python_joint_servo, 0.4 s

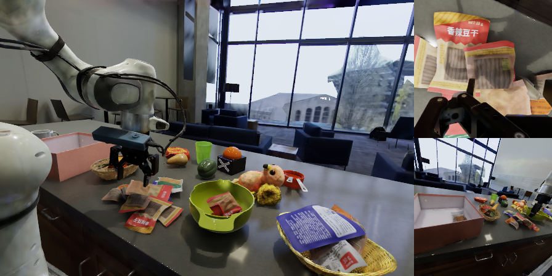R joints -2 -37 -7 -169 3 131 -23, 295 -20 101, -2 11 -99, -22 97 11, 82. Camera -127 -444 382, 89 39 -23, 41 -91 4
arm.servo_j([-0.030, -0.637, -0.125, -2.950, 0.058, 2.282, -0.402])
arm.gripper.move(0.082)

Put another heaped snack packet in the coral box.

arm.servo_j([-0.044, -0.579, -0.138, -2.935, 0.031, 2.324, -0.436])
arm.gripper.move(0.081)
